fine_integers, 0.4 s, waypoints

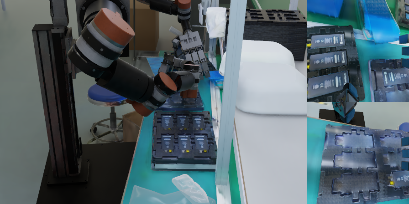R 328 76 77, -32 -21 -93, -53 -77 35, 137, tips -101 -34 150, -160 -195 131, -132 -216 127, -102 -232 126. L 480 307 61, 27 23 -94, 50 -86 -7, 139, tips -106 38 147, -153 199 130, -125 218 129, -91 228 130. Base. Camera 113 -1582 872, 8 88 -47, 100 -9 0
32845,7579,7695,26784,-8802,-3475,13710,-10097,-3362,14957,-16005,-19547,13052,-13234,-21564,12714,-10212,-23213,12596,48018,30722,6109,-28490,-7418,-4845,13867,-10611,3775,14654,-15349,19942,13033,-12457,21789,12851,-9106,22830,13000,0,0,0

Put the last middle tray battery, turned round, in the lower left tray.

33029,7899,6568,26803,-8817,-3576,13911,-10091,-3404,14948,-15974,-19506,13079,-13206,-21526,12738,-10234,-23247,12575,47741,30612,4796,-28568,-7438,-4747,14187,-10606,3815,14646,-15344,19934,13037,-12448,21774,12860,-9095,22811,13009,2,-1,-1
